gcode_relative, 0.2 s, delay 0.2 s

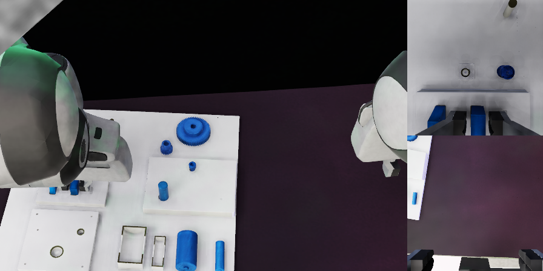R 325 -255 303, -4 0 -100, -1 -100 0, 78. L 540 208 31, 0 0 -100, -19 -98 0, 21. Camera -113 78 968, 61 -8 -79, -13 -99 0

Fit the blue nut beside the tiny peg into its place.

T2 G91 G1 X19.5 Y-17.7 Z9.3 A0.1 B-0.2 C0.1 S24.8
